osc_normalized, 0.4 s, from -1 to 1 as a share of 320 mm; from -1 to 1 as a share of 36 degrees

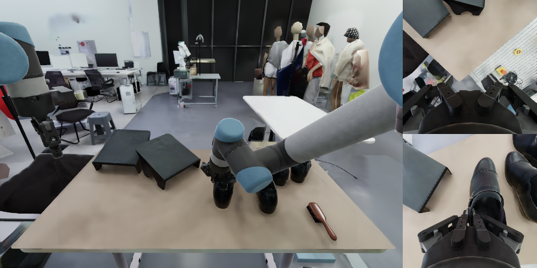R 454 -52 105, 40 8 -91, -23 -96 -18, 8. L 332 410 311, -1 0 -100, -67 -75 1, 85. Camera -120 2 583, 90 0 -45, 0 -100 0

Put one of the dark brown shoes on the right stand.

[0.106, 0.221, 0.110, 0.059, -0.098, 0.516, 1.00, 0.000, 0.000, 0.000, 0.000, 0.000, 0.000, -1.00]
